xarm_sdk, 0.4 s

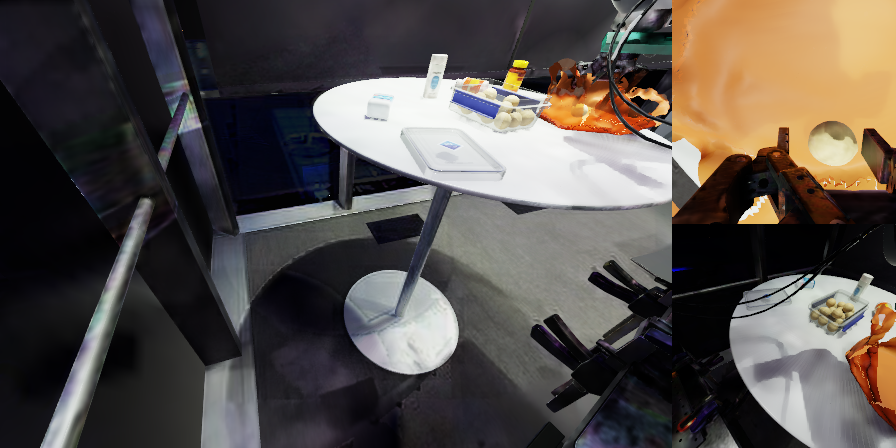R 568 -486 43, 4 -18 -98, 88 47 -4, 56. Camera 300 522 226, 63 -44 -64, -54 -84 4
arm.set_servo_cartesian([568.0, -485.5, 43.2, -177.4, 10.1, 118.7])
arm.set_gripper_position(546)

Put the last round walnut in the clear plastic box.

arm.set_servo_cartesian([579.6, -492.2, 25.1, -179.1, 11.0, 119.3])
arm.set_gripper_position(549)
